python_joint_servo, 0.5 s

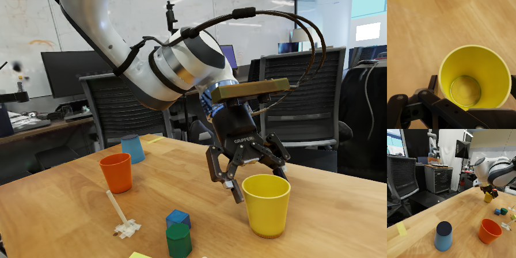R joints -3 42 -7 -96 -42 119 -52, 595 -242 64, -25 -62 -74, -94 34 3, 88. Camera 299 -441 291, 60 75 -27, 75 -65 -12
arm.servo_j([-0.058, 0.732, -0.120, -1.677, -0.736, 2.079, -0.906])
arm.gripper.move(0.088)

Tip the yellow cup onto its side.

arm.servo_j([-0.057, 0.759, -0.129, -1.664, -0.756, 2.115, -0.880])
